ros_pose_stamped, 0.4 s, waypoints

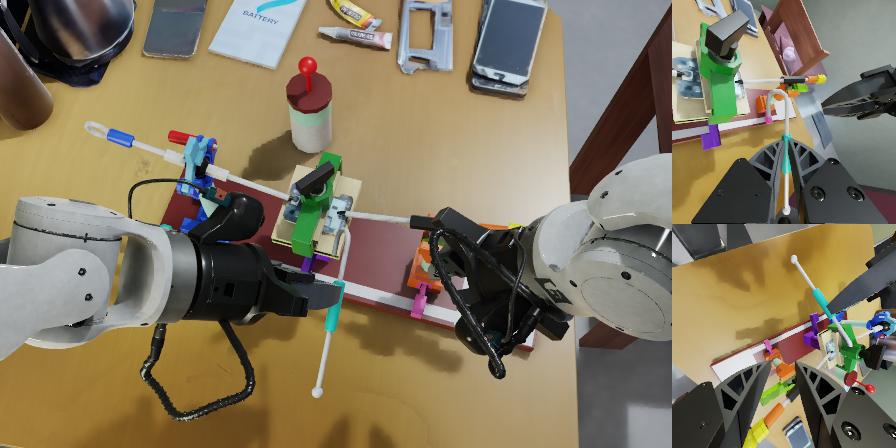R 330 -45 190, 17 39 -90, 47 77 42, 29. L 311 70 171, 22 -76 -62, -40 -64 65, 11. Camera 92 42 834, 40 4 -91, 11 -99 0
right_pose: {position: {x: 0.3301, y: -0.0447, z: 0.1899}, orientation: {x: 0.259, y: 0.941, z: 0.217, w: 0.029}}
right_gripper: {position: 0.0289}
left_pose: {position: {x: 0.3106, y: 0.0701, z: 0.1713}, orientation: {x: 0.888, y: -0.142, z: 0.185, w: 0.397}}
left_gripper: {position: 0.0106}

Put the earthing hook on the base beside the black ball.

right_pose: {position: {x: 0.3201, y: -0.0457, z: 0.1859}, orientation: {x: 0.198, y: 0.944, z: 0.261, w: 0.041}}
right_gripper: {position: 0.0299}
left_pose: {position: {x: 0.3038, y: 0.0211, z: 0.1733}, orientation: {x: 0.854, y: -0.129, z: 0.209, w: 0.459}}
left_gripper: {position: 0.0000}
